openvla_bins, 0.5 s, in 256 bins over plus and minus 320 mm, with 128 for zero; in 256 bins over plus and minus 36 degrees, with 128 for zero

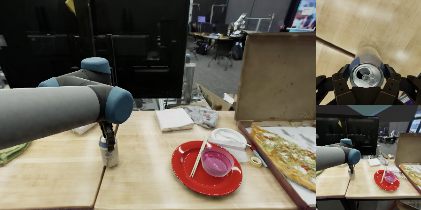R -183 136 617, -2 87 49, 47 44 -77, 63. Camera 525, 2 -88 -48

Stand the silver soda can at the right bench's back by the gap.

129 121 127 128 127 128 189
